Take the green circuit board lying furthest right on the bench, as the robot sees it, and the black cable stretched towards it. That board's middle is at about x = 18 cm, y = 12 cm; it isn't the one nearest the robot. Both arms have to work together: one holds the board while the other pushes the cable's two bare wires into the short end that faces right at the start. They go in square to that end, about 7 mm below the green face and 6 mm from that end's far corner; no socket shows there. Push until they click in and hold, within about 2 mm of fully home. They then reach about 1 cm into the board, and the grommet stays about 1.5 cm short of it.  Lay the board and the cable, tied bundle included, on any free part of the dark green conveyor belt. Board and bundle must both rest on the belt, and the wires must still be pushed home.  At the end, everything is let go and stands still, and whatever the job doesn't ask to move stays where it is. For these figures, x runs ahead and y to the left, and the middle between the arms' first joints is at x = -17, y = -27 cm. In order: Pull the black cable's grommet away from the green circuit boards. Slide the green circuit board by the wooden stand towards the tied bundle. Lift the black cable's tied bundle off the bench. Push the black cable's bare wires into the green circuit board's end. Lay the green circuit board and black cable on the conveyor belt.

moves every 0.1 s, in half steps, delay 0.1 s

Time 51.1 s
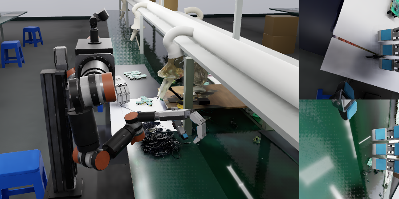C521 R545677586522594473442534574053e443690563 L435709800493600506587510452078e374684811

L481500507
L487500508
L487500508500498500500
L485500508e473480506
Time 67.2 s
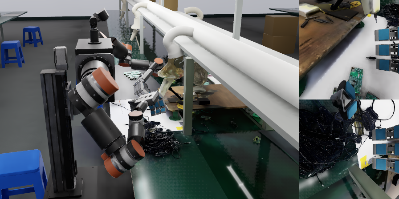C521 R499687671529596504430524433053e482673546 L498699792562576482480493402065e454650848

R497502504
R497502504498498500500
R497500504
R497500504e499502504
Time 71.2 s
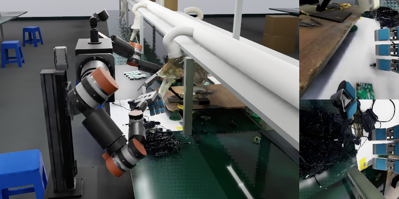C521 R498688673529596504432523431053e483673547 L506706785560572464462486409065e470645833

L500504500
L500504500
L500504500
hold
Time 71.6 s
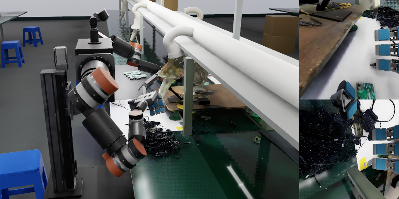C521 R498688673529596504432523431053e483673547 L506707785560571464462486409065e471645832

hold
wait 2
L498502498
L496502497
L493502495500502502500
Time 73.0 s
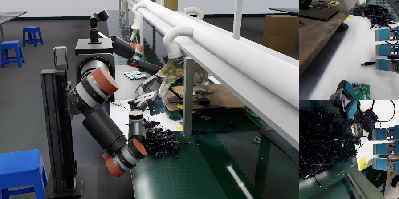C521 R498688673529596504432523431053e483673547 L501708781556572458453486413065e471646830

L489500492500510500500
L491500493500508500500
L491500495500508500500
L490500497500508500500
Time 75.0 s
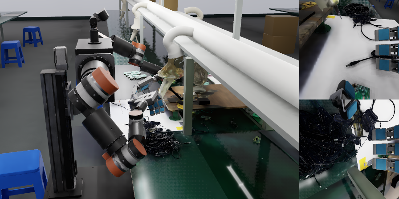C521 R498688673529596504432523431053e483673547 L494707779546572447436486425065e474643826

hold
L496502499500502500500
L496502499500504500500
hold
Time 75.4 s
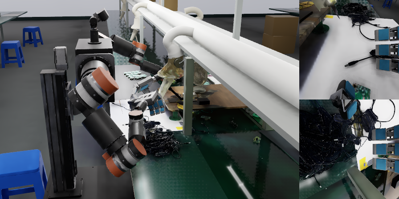C521 R498688673529596504432523431053e483673547 L493707778545572447434486426065e475642826

hold
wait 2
L502496498
L504494499
L506480503
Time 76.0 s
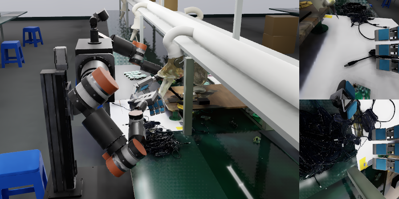C521 R498688673529596504432523431053e483673547 L493707778544572447434486426065e475642826

L507468505
L507464519500492498505
L506464531502484498505
L502478533502484500514
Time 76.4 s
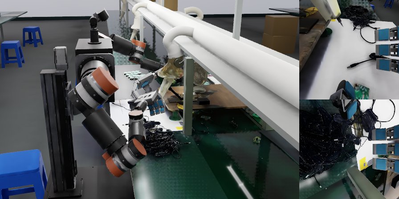C521 R498688673529596504432523431053e483673547 L495701781546572449437487424066e474640830

L500490528502486500513
L500494526502484500506
L500494526502484500500
L501494522502488500500
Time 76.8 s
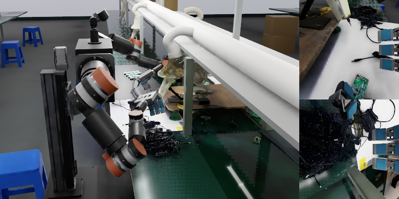C521 R498688673529596504432523431053e483673547 L495698787552574456447488416077e469639839

L501494522502488500513
L500494526502486500513
L500496528502484500507
L500496528502484500500
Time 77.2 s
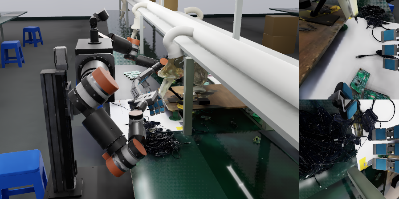C521 R498688673529596504432523431053e483673547 L495697792555574462454489412088e465638844

L501494524502486500500
L503496525502486500514
L502496527502486500513
L502496529502486500507
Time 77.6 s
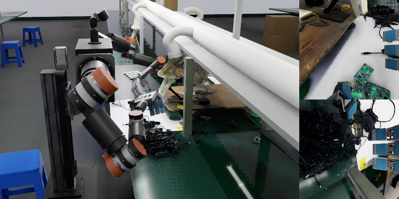C521 R498688673529596504432523431053e483673547 L495696798559575471466491406098e459637850

L502496527502484500500
L502498527504484501500
L504498527504486501514
L506500527502488500514
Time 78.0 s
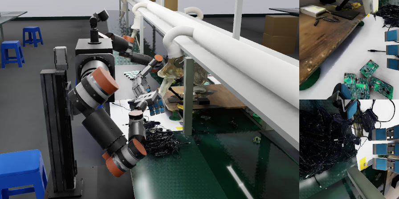C521 R498688673529596504432523431053e483673547 L496695803561576479476492403102e455635854

L508500527502488500507
L508500527502486500500
L508500527502486498500
L505500521502490500500
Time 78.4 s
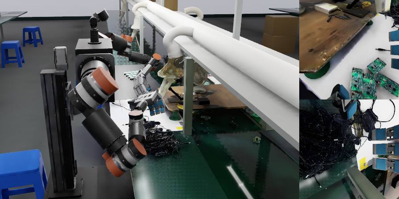C521 R498688673529596504432523431053e483673547 L498695810563576487487494401114e451634857

L505502521502490500515e489508505
L509502523502488500515e485508506
L509502525502486500508
L509500525502488500500
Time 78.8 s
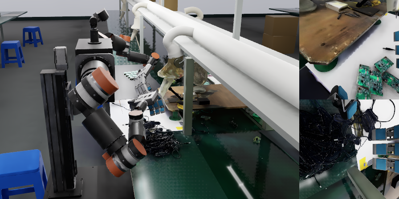C521 R498688673529596504432523431053e483673547 L499695815564577494495496400128e449635858

L507500523502490500500
L507502519502490500500
L506502515500492500500
L504502515500492500510
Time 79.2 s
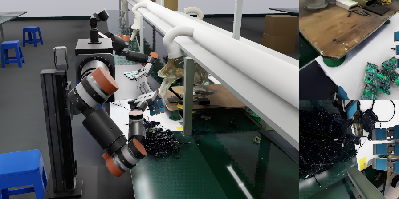C521 R498688673529596504432523431053e483673547 L501696819564577500503497400129e447634859

L504502515502492500510
L504502513502492500505
L504502513502494500500
L503502510500494500500
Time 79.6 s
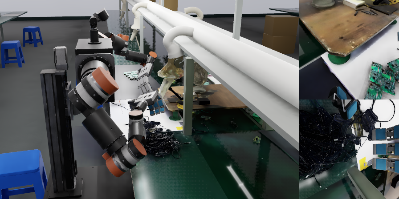C521 R498688673529596504432523431053e483673547 L502696822564577504509498400137e445634860

L503502508500494500500
L503502510502496500500
L503502508502496498500
L503502506500496500500
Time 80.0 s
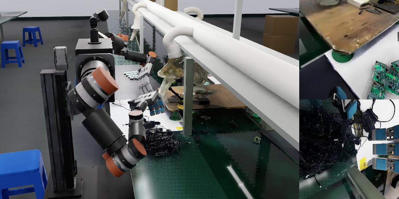C521 R498688673529596504432523431053e483673547 L502697825564577508513499401137e445633861

L501502506500496500500
L503500506
L501500506500496500500
L503500505
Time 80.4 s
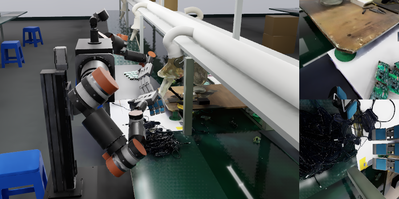C521 R498688673529596504432523431053e483673547 L503697826563577510516499401137e444633861

hold
L502502502
L501502504500498500500
L501502504502496500500
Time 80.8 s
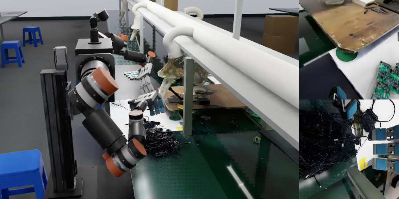C521 R498688673529596504432523431053e483673547 L503697827563577510517499401137e444633861

hold
L500502502500498500500
L501502504
L501502504500496500500
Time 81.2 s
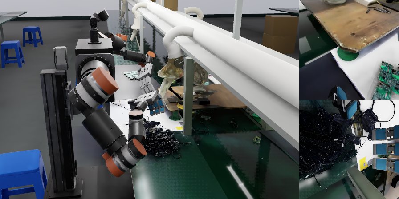C521 R498688673529596504432523431053e483673547 L503697827563577512519500402137e443633862

L501502504
L499502504500498500500
hold
hold
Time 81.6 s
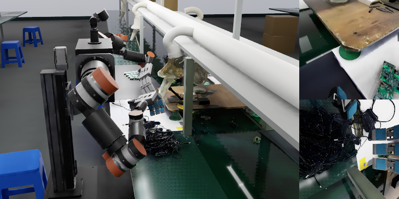C521 R498688673529596504432523431053e483673547 L503698828562577513521500402137e442633862

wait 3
L502502500
L504504499
L504502499
L502502498
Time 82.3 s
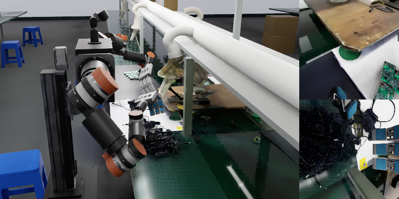C521 R498688673529596504432523431053e483673547 L504698828562577514521500402137e443634862

L503502496
L505502497
L504504499
L504504499
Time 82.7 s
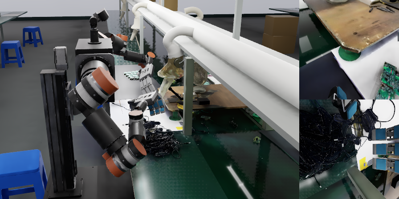C521 R498688673529596504432523431053e483673547 L504699828562577514521500402137e443634861

L505502497502498500500
hold
L500502498
L502504498
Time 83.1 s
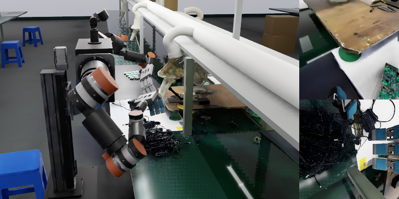C521 R498688673529596504432523431053e483673547 L505699827562577515522501402137e443634861

L502504498
hold
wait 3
L502502500
L500504500
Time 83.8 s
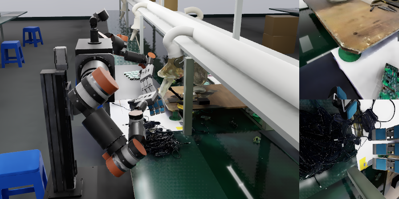C521 R498688673529596504432523431053e483673547 L505700827562577515522501402137e444634861

hold
L500502500
L500504500
hold
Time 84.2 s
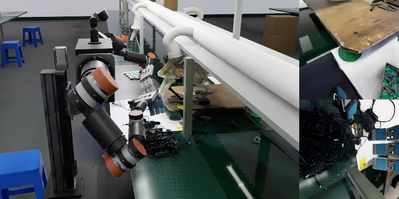C521 R498688673529596504432523431053e483673547 L505700827562577515522501402137e444635861

L500504500
L502504500
L500502500
L500504500
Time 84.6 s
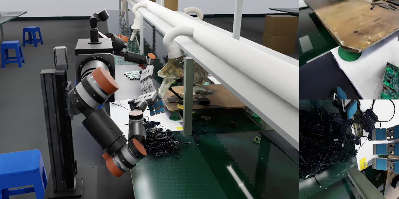C521 R498688673529596504432523431053e483673547 L505701827562577515522501402137e444635861

L500506502
hold
L500502500
L500504500
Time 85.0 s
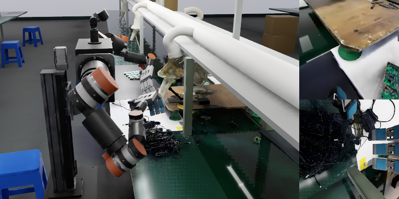C521 R498688673529596504432523431053e483673547 L505702827562577515522501402137e444635861

hold
L500504500
L500504500
hold
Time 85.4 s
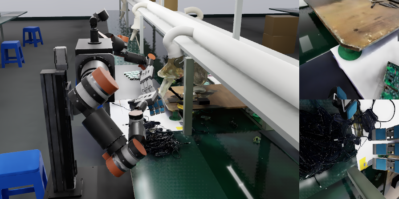C521 R498688673529596504432523431053e483673547 L505702827562577515522501402137e444636860

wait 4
L500502498
L501502496
L499502496
L499502496
L499502496
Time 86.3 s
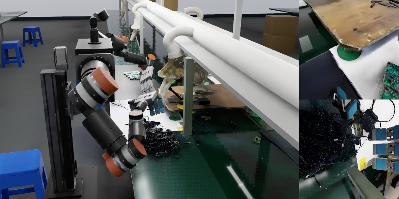C521 R498688673529596504432523431053e483673547 L505703826562577515522501402137e444636860

L499502496
L497502495
L498502498
L498502498
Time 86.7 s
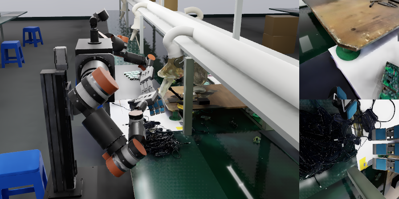C521 R498688673529596504432523431053e483673547 L505703825562577515522501402137e444636861

L499502496
L499502496
L499502496
L499502496
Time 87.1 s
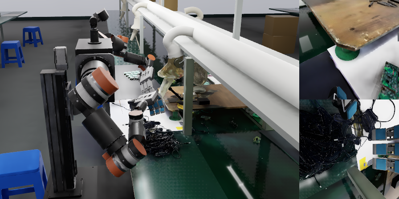C521 R498688673529596504432523431053e483673547 L505703825562577515522501402137e443636861

L499502496
L499502496
L499502496
L499502496
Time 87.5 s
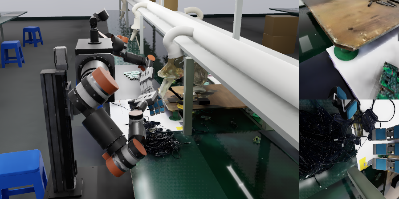C521 R498688673529596504432523431053e483673547 L505704824562577515522501402137e443636861

L499500496
L500500500
L500500500
hold
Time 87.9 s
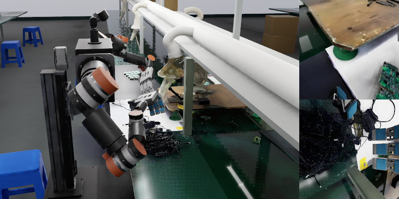C521 R498688673529596504432523431053e483673547 L505704823562577515522501402137e443636861

hold
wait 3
L498498500
L496498497
L496498497
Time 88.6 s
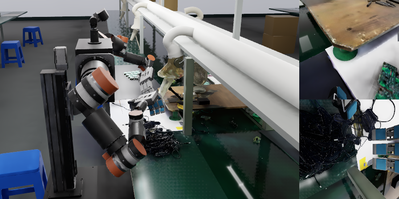C521 R498688673529596504432523431053e483673547 L504704823562577515522501402137e442636861

L496498497
hold
L498500498
L499500496
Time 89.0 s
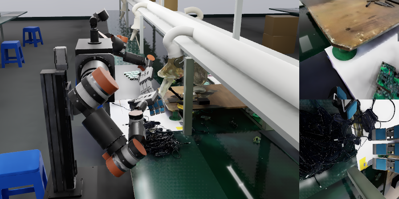C521 R498688673529596504432523431053e483673547 L504703823562577515522501402137e442636861

L499500496
L497498495
L497498495
L499500496
